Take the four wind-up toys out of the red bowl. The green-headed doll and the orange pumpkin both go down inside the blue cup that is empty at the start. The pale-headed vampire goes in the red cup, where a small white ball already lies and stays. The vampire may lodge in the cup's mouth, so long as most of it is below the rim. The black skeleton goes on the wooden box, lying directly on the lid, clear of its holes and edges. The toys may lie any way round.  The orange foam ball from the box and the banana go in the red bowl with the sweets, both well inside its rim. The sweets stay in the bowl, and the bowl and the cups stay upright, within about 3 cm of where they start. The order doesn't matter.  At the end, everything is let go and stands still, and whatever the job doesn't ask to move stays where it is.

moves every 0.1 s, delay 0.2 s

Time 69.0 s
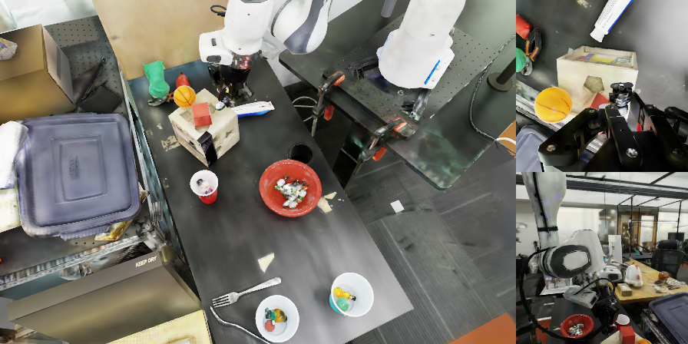C562 R480689399476597504576521439024e552534411

R497497500500496501490
R498497499500496501490
R498497498500496501490
R499497499500497501490
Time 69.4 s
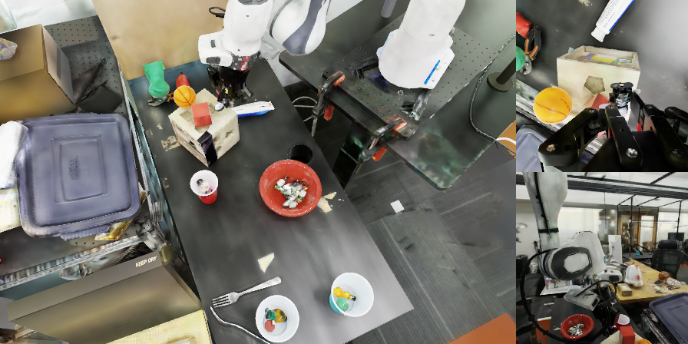C562 R479690400476597503577521440024e551535410

R499497499
R500498500
hold
hold
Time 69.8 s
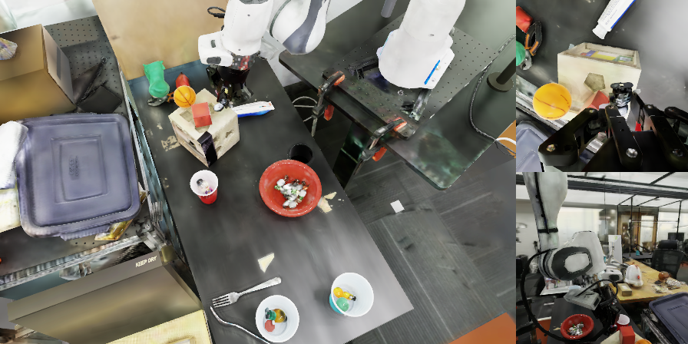C562 R479689399475597503579522442024e551535411

hold
hold
hold
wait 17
R497508499
